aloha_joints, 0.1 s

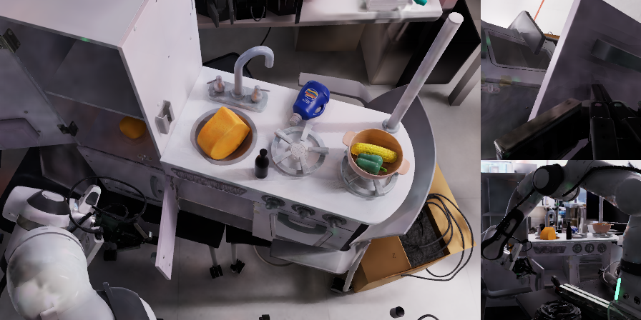R joints 26 69 10 -70 -49 87 39, 560 156 -139, -11 -85 -52, -33 52 -79, 0. Camera 267 -62 904, 45 1 -89, 1 -100 0
[0.459, 1.205, 0.180, -1.224, -0.860, 1.516, 0.686, 0.00]

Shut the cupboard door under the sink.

[0.406, 1.080, 0.192, -1.472, -0.967, 1.597, 0.446, 0.00]
